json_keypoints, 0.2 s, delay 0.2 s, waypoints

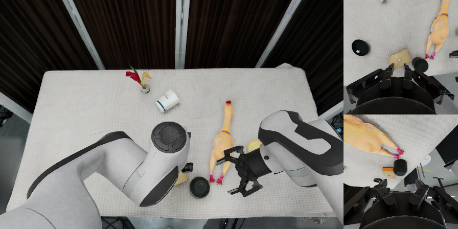R 333 -147 132, -29 65 -71, -91 -41 0, 85. L 344 28 135, 0 0 -100, -8 -100 0, 30. Camera 203 9 885, 40 4 -91, 9 -100 0
{"right": {"points": [367.3, -224.2, 217.3, 380.7, -125.4, 132.6, 285.3, -168.1, 132.1]}, "left": {"points": [343.7, 27.7, 254.9, 341.8, 2.4, 135.0, 345.6, 52.6, 134.9]}}

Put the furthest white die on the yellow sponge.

{"done": true}
